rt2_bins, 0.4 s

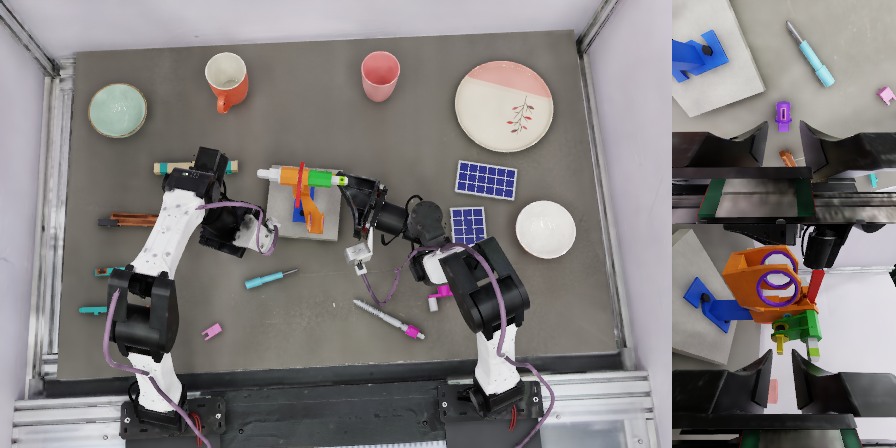R 417 -39 133, 39 92 2, 2 -3 100, 29. L 344 176 55, -19 -39 -90, -90 43 0, 49. Camera -14 -11 1441, 26 -1 -97, -5 -100 0

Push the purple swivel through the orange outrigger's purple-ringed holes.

0 126 119 127 129 130 126 169 128 128 128 128 128 128 107
